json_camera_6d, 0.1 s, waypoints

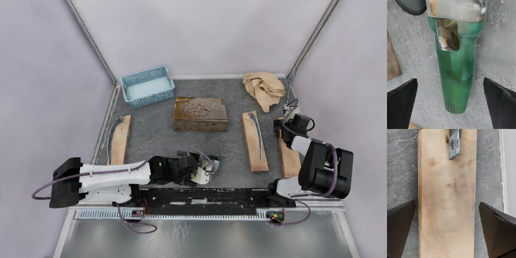R 487 15 907, 34 -29 90, 93 -4 -36, 86. L -33 163 792, 43 6 90, -11 99 -1, 86. Camera 855, -3 -49 -87
{"right": {"position": [0.487, 0.015, 0.907], "rotation": [-0.143, -0.957, -0.252, 0.931, -0.043, -0.362], "gripper": 0.086}, "left": {"position": [-0.033, 0.163, 0.792], "rotation": [0.897, 0.094, -0.432, -0.109, 0.994, -0.011], "gripper": 0.086}}

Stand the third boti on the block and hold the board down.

{"right": {"position": [0.496, 0.019, 0.912], "rotation": [-0.073, -0.962, -0.262, 0.963, 0.000, -0.270], "gripper": 0.086}, "left": {"position": [-0.034, 0.164, 0.792], "rotation": [0.898, 0.082, -0.433, -0.095, 0.995, -0.009], "gripper": 0.086}}
